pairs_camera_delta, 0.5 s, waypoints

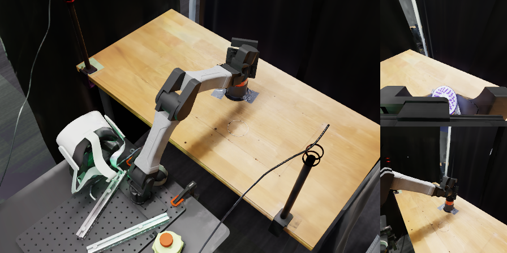R 195 -227 1464, 17 -47 86, 98 16 -11, 63. Camera 1137, 0 -62 -78

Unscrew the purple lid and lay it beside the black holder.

position x=+0 y=-12 z=-12 rotation rx=+1.0 ry=-15.6 rz=-19.1 grip=-40
